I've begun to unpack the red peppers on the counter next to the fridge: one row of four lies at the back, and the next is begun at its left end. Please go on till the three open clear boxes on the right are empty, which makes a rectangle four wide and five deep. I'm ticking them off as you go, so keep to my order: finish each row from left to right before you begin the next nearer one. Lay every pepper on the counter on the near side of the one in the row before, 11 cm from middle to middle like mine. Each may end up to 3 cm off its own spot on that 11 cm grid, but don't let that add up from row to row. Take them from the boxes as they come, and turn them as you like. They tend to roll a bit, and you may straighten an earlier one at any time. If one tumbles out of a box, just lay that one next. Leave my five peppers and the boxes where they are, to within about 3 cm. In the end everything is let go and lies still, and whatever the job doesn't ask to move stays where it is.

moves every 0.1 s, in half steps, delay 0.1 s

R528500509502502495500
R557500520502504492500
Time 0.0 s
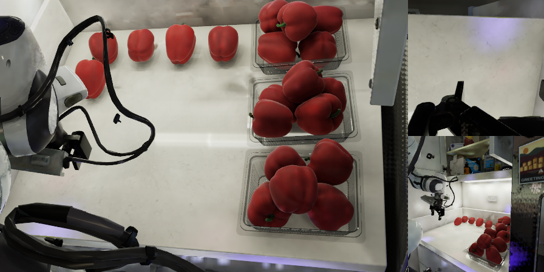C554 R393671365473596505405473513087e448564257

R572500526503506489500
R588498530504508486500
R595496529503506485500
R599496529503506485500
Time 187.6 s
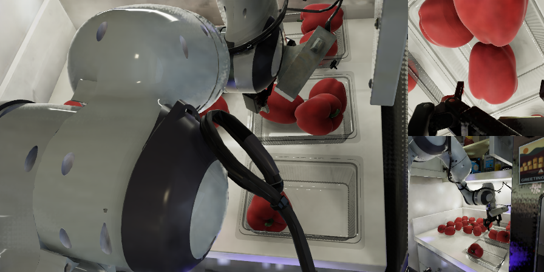C554 R501690405509598518436520426088e463572293

R498500504
hold
R498496497
R500496496
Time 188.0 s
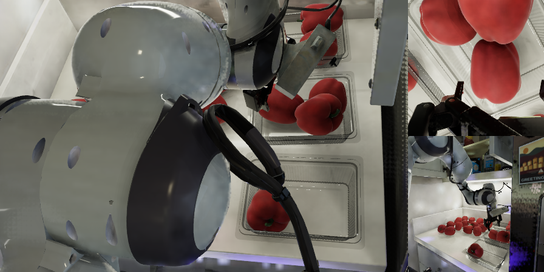C554 R501691406509598518437520425088e463572295

R500498496
R500498496
R500498496
R498498497
R497498495
R498498497
R497498495
R497498495
R497498495
R497498495
R498498497
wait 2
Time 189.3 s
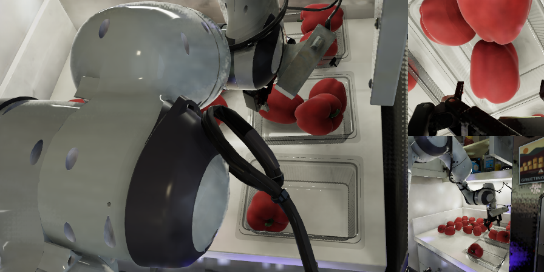C554 R501690406509598518436520425088e463572294

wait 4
R507520512496502500500
R512540525491506500500
R515564531491506500500
R519582538495504498500
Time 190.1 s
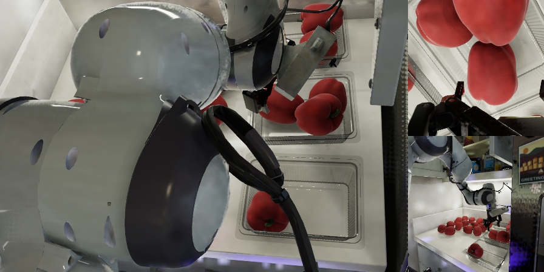C554 R501693405508598516436517425088e464573296

R521588537
R522586536
R522572536
R521560534
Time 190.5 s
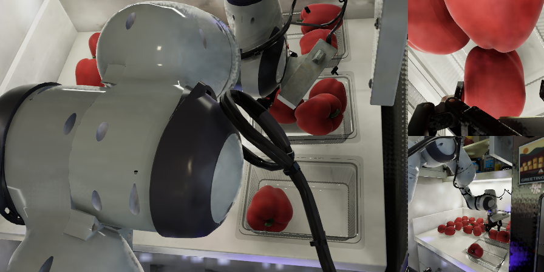C554 R501704406507599513435515425088e466577302

R520544532
R519534530
R513518518502502496460
R509506508502502496460
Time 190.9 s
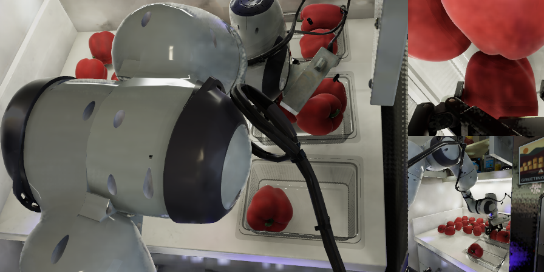C554 R502708408507599513435515425084e467579305

R508502507502502496460
R508504507502502496460
R508504507502502496460
R508504507502502496460
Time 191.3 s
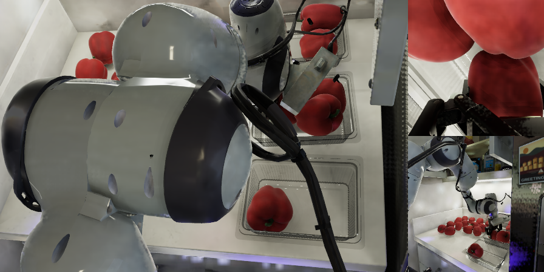C554 R502708408507599513435515425074e467579305

R508504507502502496460
R508504507
R507506505
R506506503
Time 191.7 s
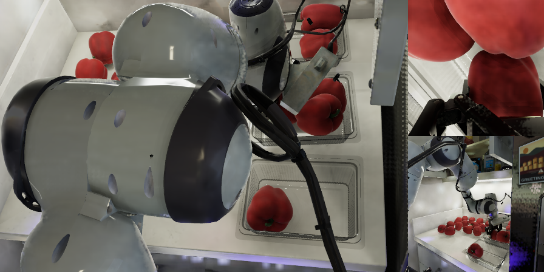C554 R502708408508599514435516426074e467579305

R505506502
R498484501
R492462498
R484422495
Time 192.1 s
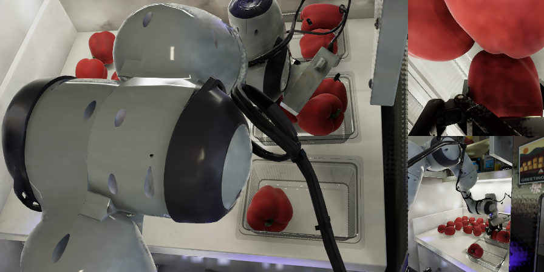C554 R503708408509598515435517426074e466578304

R476386490
R442370475
R410370463
R418408461
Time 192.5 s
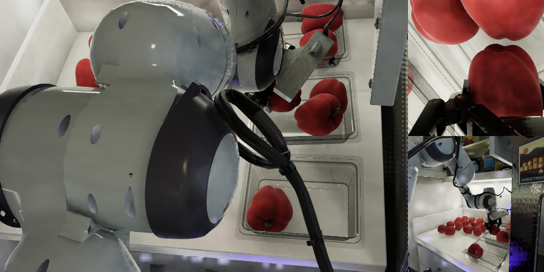C554 R498693409510598516435519427074e463574299

R440446463
R472478467
R492494474494500501490
R496498481494500501490
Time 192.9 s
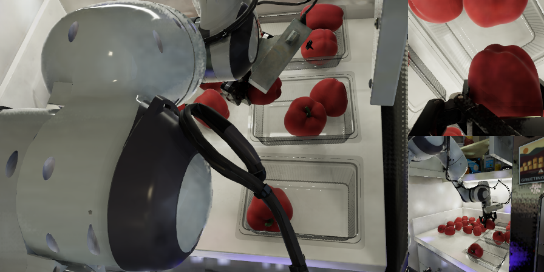C554 R491687406510598516435519427074e460571292

R498494485
R499492489
R498490492
R495492496
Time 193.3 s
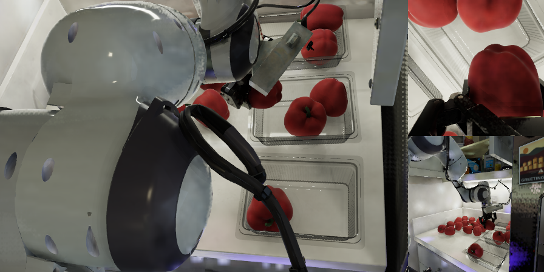C554 R491687405509599514434517426074e460570292

R495494498
hold
hold
hold
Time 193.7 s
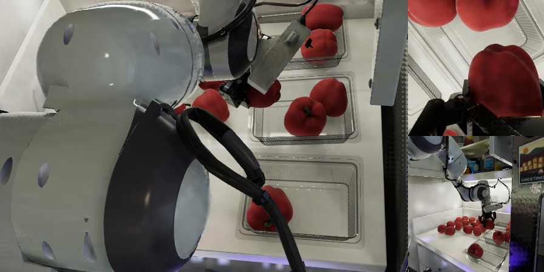C554 R491686404509599514435517426074e460570291

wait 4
R474494494
R445488485
R426482480
R412480474503506498490
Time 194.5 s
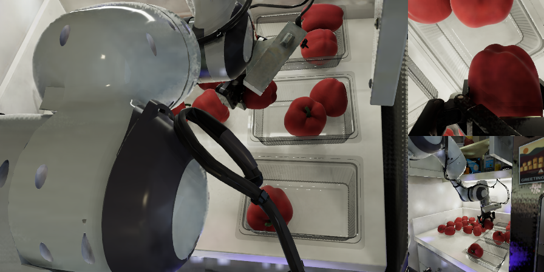C554 R486686403509599514435516426074e458569289

R406482468507512496490
R404484465510514494490
R426490471511512496490
R426496475513512495490
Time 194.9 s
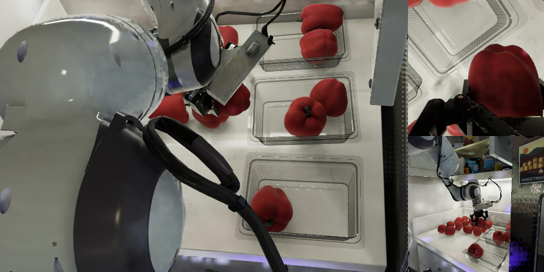C554 R472684399512598515432520429074e455567284

R424504476514514497490
R414510478514516497490
R427508484512512498490
R425512485512512498490
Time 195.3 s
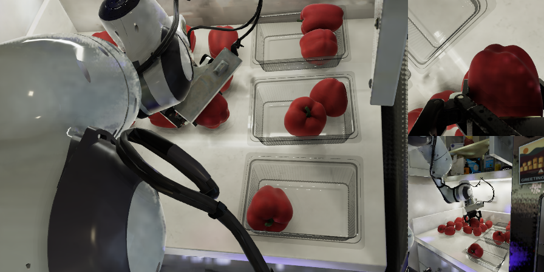C554 R461685396516597519428525435074e452566280

R423516486514514497490
R416522486516516496490
R429518488512512498490
R427526489512512498490
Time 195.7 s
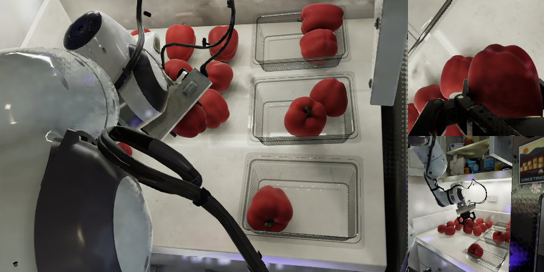C554 R450688393521595522426530441074e450566279

R428532490512514498490
R421542490514516497490
R432538493512512500490
R437550499510512501490
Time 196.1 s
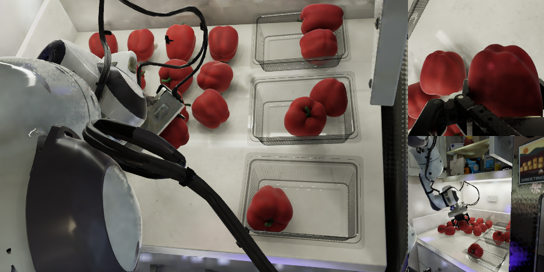C554 R441692390526593526423537447074e448566280

R449556504510510501490
R456560507508510502490
R460558507506508503490
R466554510505506504490
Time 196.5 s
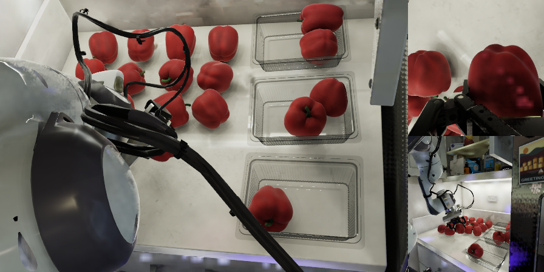C554 R436699388529591529422540452074e448567283

R475546512505506504490
R478538515503504505490
R479534516
R480528518
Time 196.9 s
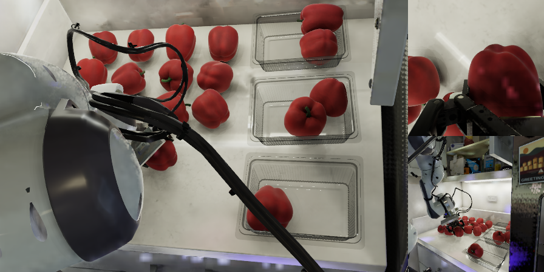C554 R434704387530591529421541455074e448568287

R483526519
R484528521
R484528521
R486524520
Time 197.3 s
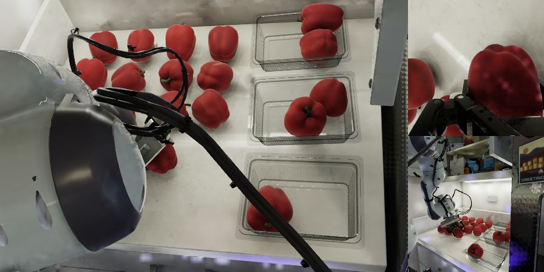C554 R434706387530591529421541455074e448569289

R486520520502502503514
R489514520502502503514
R489512520502500503514
R488510519502500503507
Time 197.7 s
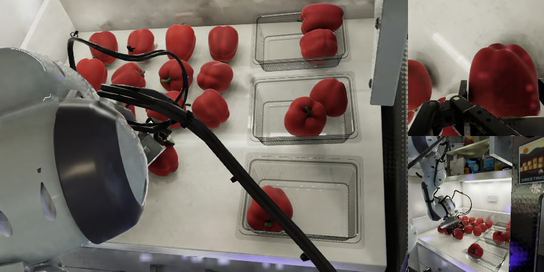C554 R434708387530591529420541455088e448570291

R489510518
R490512515
R493510511
R497506506
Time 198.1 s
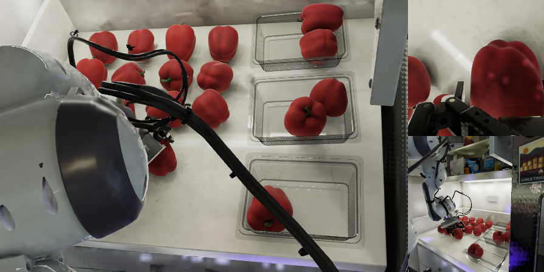C554 R432709389529591530420540456087e447570292

hold
hold
hold
R501496497
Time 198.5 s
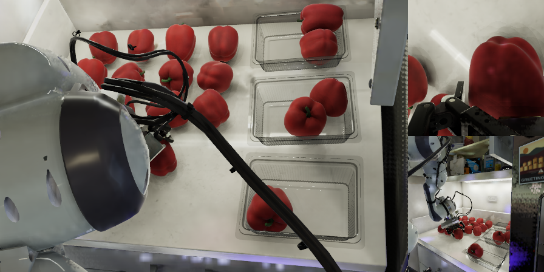C554 R432709390528591530420540456087e447571293

R501496497
R501496497
R501496497
R501496497
R501496497
R501496497
R501496497
R501496497
R501498497
R501498497
R500500496
R500500496
R500500496
R500500496
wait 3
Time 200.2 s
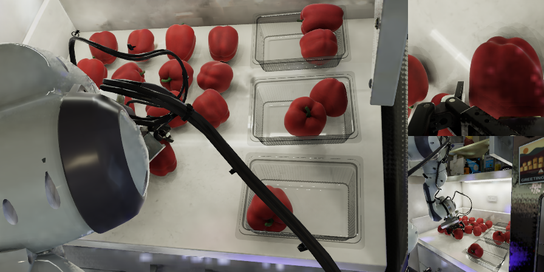C554 R432709390528591530420540455087e447570292

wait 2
R494480497
R489458493
R485422481501504502500
R481394467
R520382466498518508500
R557380467497530515500
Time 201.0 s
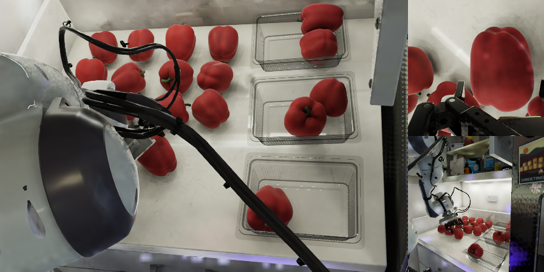C554 R429697388527591531417538459087e447567283

R589414479496534518500
R607446490495534519500
R609478498495532519500
R578498500494520513500
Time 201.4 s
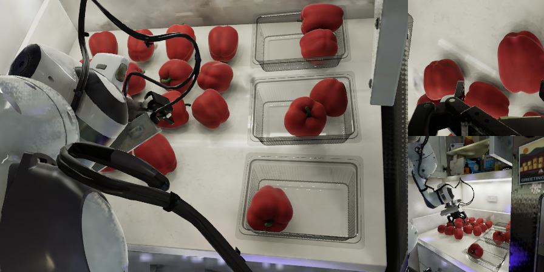C554 R442685387524594526408530476087e448564271

R572504505494520515500
R572504510495522516500
R586502513495526519500
R569500516496518514500
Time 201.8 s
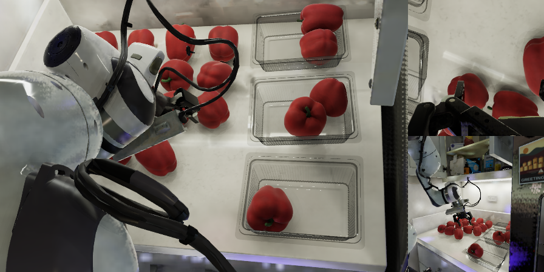C554 R453685386521595522403523489087e450564271

R573498519497518515500
R574500520496520518500
R586502522497526520500
R570504522497518515500
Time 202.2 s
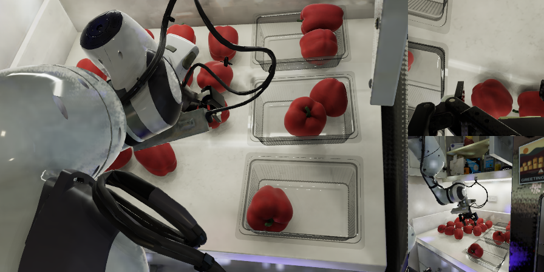C554 R464684387516597520401516501087e451564271

R576506524496520514500
R577510523495522516500
R590510525495526519500
R573510523494518515500
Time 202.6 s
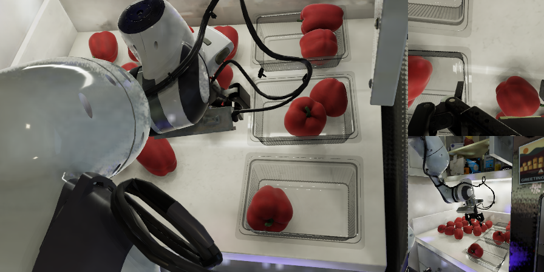C554 R475683388512598519401509514087e453564272

R577512523493518516500
R579514522494520517500
R592514521496524521500
R576512521495518516500
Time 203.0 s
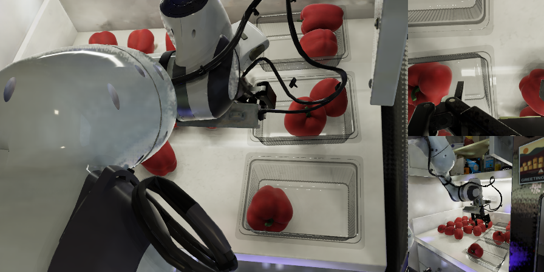C554 R485683388507598517403502526087e456565275

R581512521495518516500
R581514521494520517500
R586514522495522519500
R576514521495518516500
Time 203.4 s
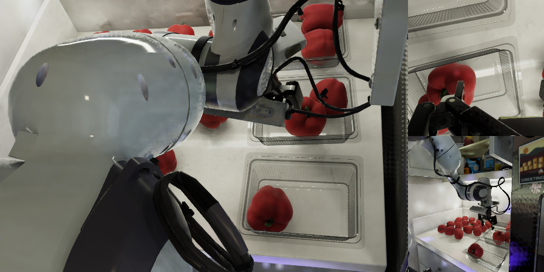C554 R496684389502599515407496537087e458566279

R569514521498512513500
R559514519497508511500
R552514519498504508500
R548512519498502508500
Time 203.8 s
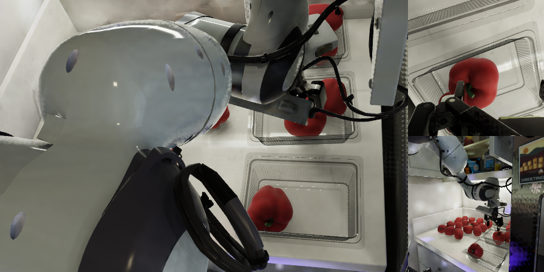C554 R505684389499599515411492544087e461567282

R542512518497500506500
R537512516497500506500
R534512515497500506500
R534512515498500505500
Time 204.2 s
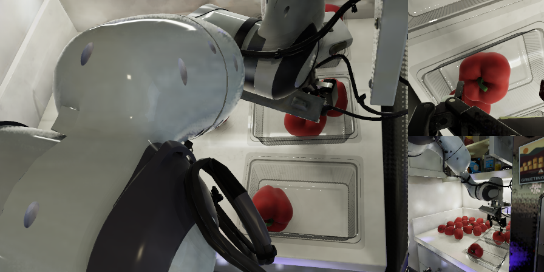C554 R509684390498599515412492546087e462568284

R533512514498498505500
R531512514498498505500
R526512513498498505500
R520512514498498505500
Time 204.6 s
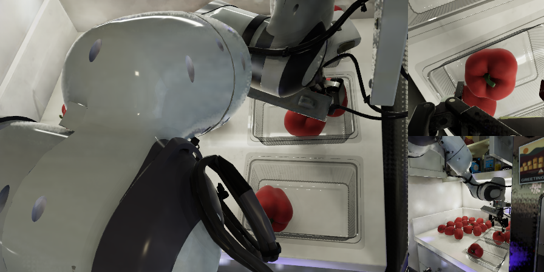C554 R512684390498599515412491547087e463568285

R516512512498496505500
R513512511498496505500
R513510511498496505500
R513510511498496505500
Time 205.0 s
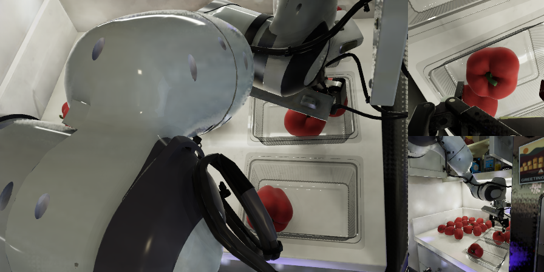C554 R512684390497599515412490547087e463569286

R513510511
R510508510
R506506506
hold
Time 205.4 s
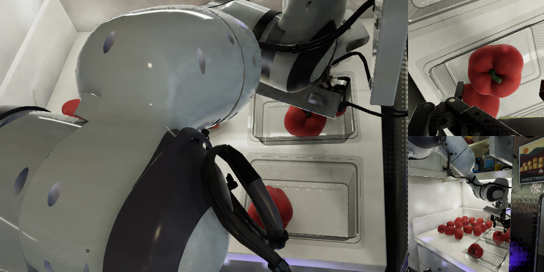C554 R514686392495599514412489546087e464570288

hold
R496496498
R496496498
R496496498
R495496496
R495496496
R495496496
R495496496
R495496496
R495498496
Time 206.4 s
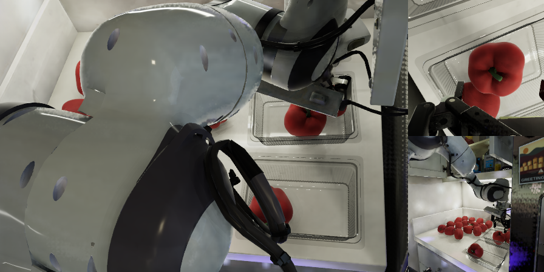C554 R514686392495599514412489545087e465570289

R497498495
R497500495
R498502497
hold
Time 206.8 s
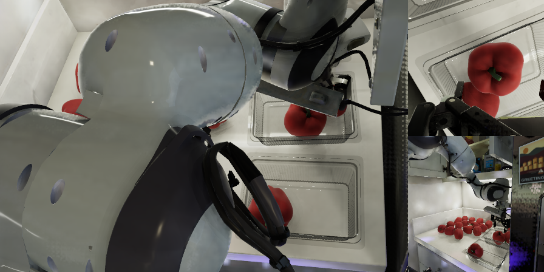C554 R514686392495599514412489545087e464570288

hold
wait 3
R503518514
R507534524
R507562528
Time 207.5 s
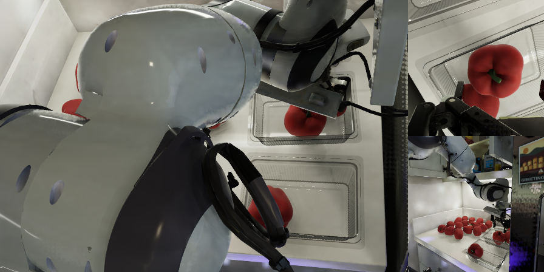C554 R513686391495599514412489545087e465570289

R507586533
R507596533
R506596531
R507582528
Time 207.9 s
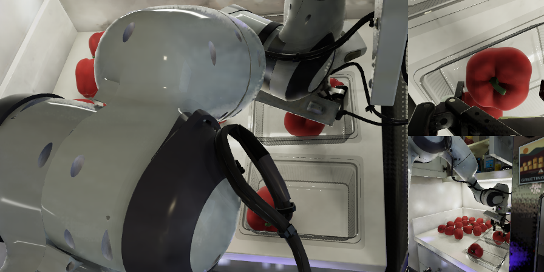C554 R513697393495599513412489546087e466573294

R508568526
R508548523
R508536523
R505518513503498498460
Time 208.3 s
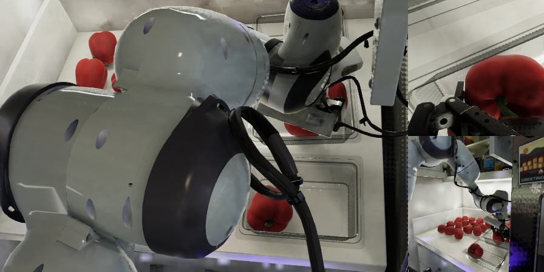C554 R513704394495599513412489546087e467575299

R502510503502498499460
R501510502502498499460
R501512502502498499460
R500512500502498499460
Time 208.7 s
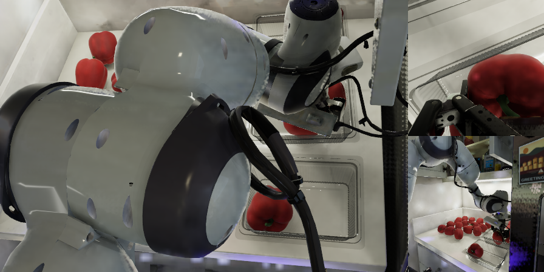C554 R513703395495599514412489546077e467575299

R500512500502498499460
R500512500502498499460
R500512500
R500512500
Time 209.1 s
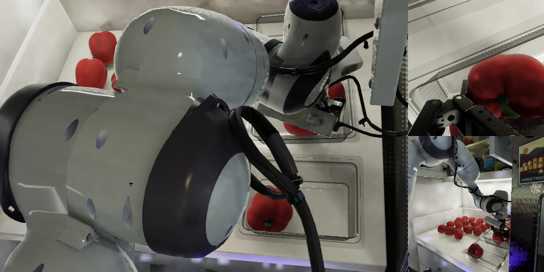C554 R513703395495599514412489546077e467575299

R502512499
R503512501
R501492497
R499470494
R492434493
R485398490
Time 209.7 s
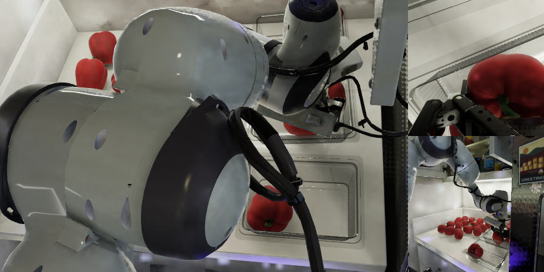C554 R513702395495599515412489546077e467574297

R486408487
R490432487
R498466485
R502490487495502498490
